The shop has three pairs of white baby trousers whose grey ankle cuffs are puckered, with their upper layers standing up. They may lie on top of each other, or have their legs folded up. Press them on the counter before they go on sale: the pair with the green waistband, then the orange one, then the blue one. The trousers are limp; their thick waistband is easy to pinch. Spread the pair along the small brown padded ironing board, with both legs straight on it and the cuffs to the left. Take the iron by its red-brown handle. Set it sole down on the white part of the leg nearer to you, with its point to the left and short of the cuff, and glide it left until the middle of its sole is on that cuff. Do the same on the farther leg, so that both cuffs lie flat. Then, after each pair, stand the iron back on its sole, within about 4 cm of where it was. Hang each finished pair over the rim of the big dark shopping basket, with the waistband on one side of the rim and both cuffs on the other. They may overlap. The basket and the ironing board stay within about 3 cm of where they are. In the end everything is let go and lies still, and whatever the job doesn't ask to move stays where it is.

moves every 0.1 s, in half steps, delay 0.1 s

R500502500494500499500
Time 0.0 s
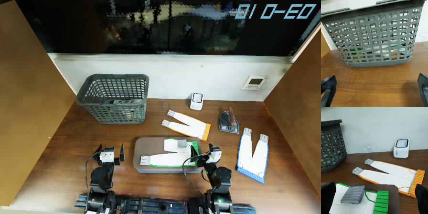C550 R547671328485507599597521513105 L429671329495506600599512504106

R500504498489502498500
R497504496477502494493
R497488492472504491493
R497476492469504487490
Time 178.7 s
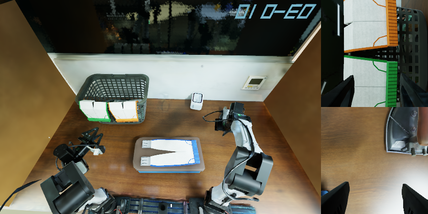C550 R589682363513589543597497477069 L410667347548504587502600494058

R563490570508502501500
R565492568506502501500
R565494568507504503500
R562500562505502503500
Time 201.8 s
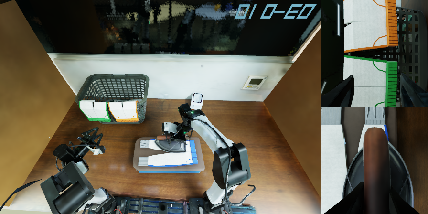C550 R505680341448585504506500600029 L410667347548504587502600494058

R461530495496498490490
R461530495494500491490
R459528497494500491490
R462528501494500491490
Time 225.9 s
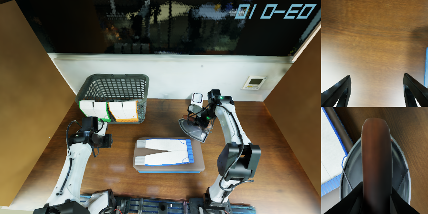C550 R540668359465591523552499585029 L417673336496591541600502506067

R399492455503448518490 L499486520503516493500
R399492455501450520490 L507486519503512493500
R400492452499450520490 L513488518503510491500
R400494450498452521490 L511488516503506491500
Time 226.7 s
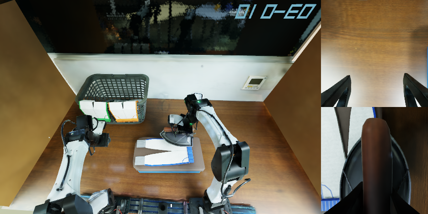C550 R515672347458591505510498600029 L416672338500591542600500500067

R453500474495494519490 L503498504
R455500475495498519490
R459498475493500517490
R463496474491500518490
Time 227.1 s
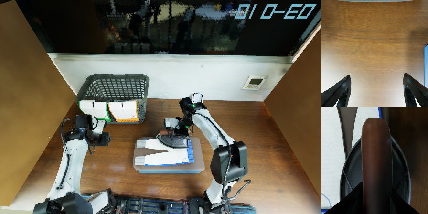C550 R510676345457590505506497600029 L416672339502591542600498499067

R468494479493500516490
R470492481493500516490
R468492481493500516490
R468494481493500517490
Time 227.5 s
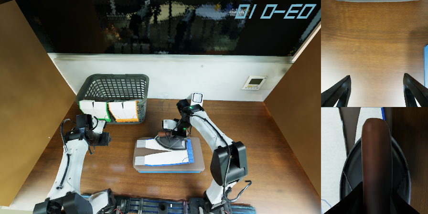C550 R508677343458590504506498600029 L416672339502591542600498498067

R470492481493500517490
R477490482493500516490
R479486483493500516490
R481484485495498517490
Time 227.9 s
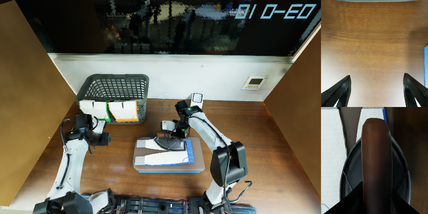C550 R506678343458590504506498600029 L416672339502591542600498498067

R482484487495498517490
R482484487495498517490
R482486487493498516490
R482488489495498515490
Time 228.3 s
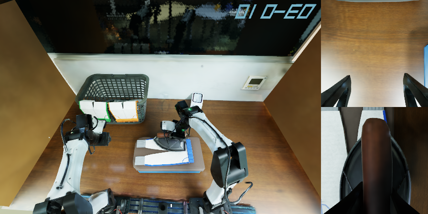C550 R506678342456590505506498600029 L416672339502591542600498499067

R486490492494498511490
R491492493495500509490
R495496497497500505490
R496496499
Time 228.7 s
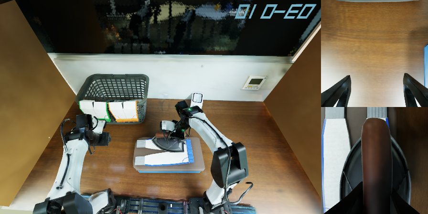C550 R504677341452588502506500600029 L416672339502591542600498499067

hold
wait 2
R498506502
R494514503
R490532502500498502490
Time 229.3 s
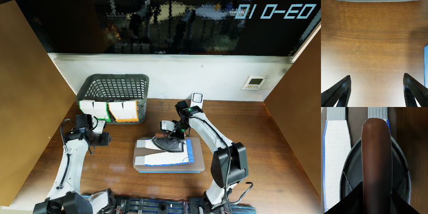C550 R504677341452587502506501600029 L416672339502591542600498499067

R486548502
R487548496
R488542492495496497490
R483536493493496497490
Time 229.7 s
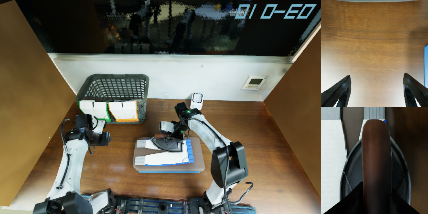C550 R502680342450586504506498600029 L416672339502591542600498499067

R478534492493496497490
R470532493493498497490
R462530494493498495490
R461530497493498495490
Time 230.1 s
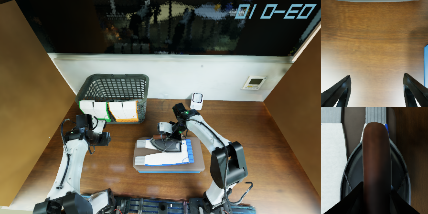C550 R499680341449586504505498600029 L416672339502591542600498499067

R462530501493500495490
R459530509495502495490
R453530512495502495490
R448528515495500495490
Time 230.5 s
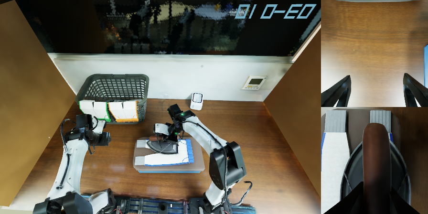C550 R494680339449586503504499600029 L416672339502591542600498499067

R442526516495500495490
R438522517
R436522517
R438520519
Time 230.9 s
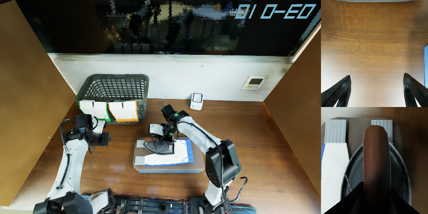C550 R487681339450587502503500600029 L416672339502591542600498499067

R441520520
R441520522
R441520522
R441520522501504496490
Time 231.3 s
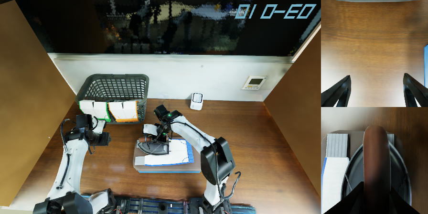C550 R479680338450586500503502600029 L416672339502591542600498499067

R441520524503504495490
R441520524503504495490
R443520524503502495490
R453520524503502493490
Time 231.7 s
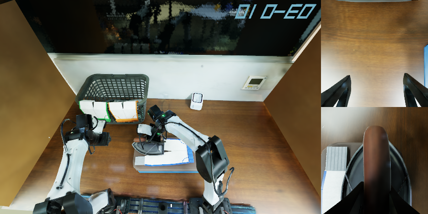C550 R472680338449586500503502600029 L416672339502591542600498499067

R457520524505502493490
R463520523505502493490
R465520522505502493490
R467520522505502495490
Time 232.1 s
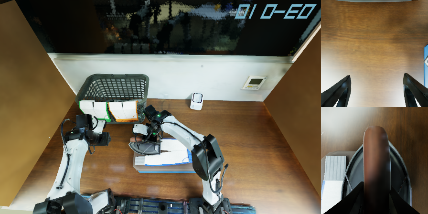C550 R467680339449586499503503600029 L416672339502591542600498499067

R471520521505502495490
R471520521505502495490
R467520522505502495490
R465520522505500495490
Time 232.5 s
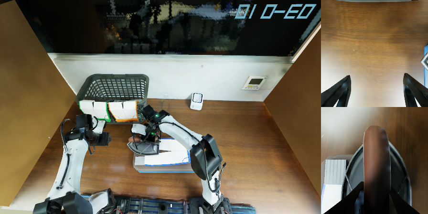C550 R465680339449586499504503600029 L416672339502591542600498499067

R471520521505500495490
R477520520505500495490
R483520521505502493490
R483520521505502495490
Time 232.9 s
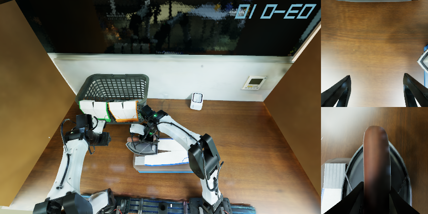C550 R463680339449586499504503600029 L416672339502591542600498499067

R483520521505502495490
R489520518505502495490
R494520513505502493490
R500518510503502493490
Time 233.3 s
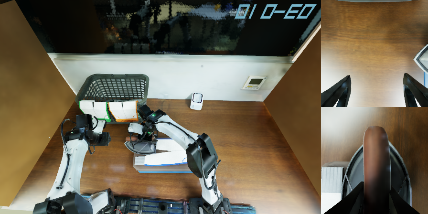C550 R461680340449586500504502600029 L416672339502591542600498499067

R503518508503502493490
R507518505501502494490
R509516505501502494490
R509516505
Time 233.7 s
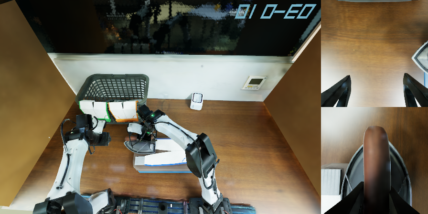C550 R460681341449586501504501600029 L416672339502591542600498499067

R509516503
R509516503
R509516503
R509514503
R509514503
R509514503
R509514503
R509514503
R507514503
R506512501
R506512501
R506512501
R506512501
R506512501
R504512499
R504512499
R504510499
R504510499
R504510499
R504510499
R504510499
R504510499
R504510499
R504494499
R504476499
R506446501
R505416503
R504396501
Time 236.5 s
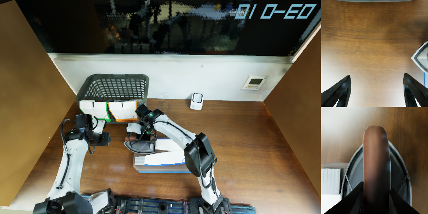C550 R460681341453588500503501600029 L416672339502591542600498499067

R518376509504500511490
R527358516507498517490
R528346520508498525490
R511352518513498530490
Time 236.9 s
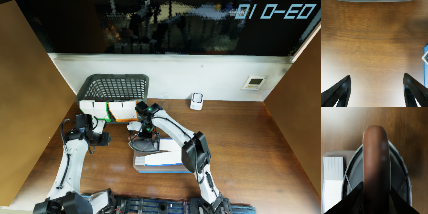C550 R466679342465593496505507600029 L416672339502591542600498499067

R514348520519500537490
R495352505517496542490
R482354491513492542490
R475354482513492542490
